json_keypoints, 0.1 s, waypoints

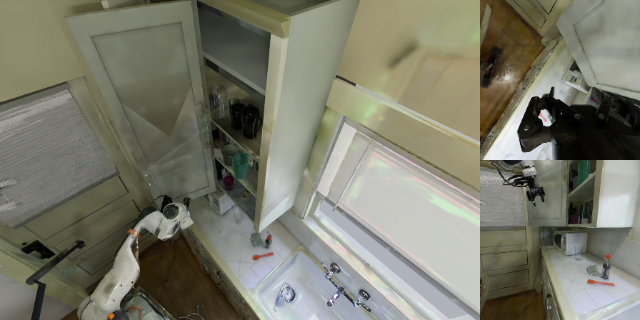R 508 150 508, 41 31 -86, 82 30 49, 90. Camera 106 -507 1749, 54 38 -75, 58 -82 0
{"arm": {"points": [458.8, 113.1, 611.6, 462.7, 133.2, 481.1, 552.7, 166.3, 535.5]}}

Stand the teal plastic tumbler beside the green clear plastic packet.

{"arm": {"points": [519.7, 76.5, 663.3, 541.5, 131.5, 545.2, 632.5, 111.4, 604.2]}}
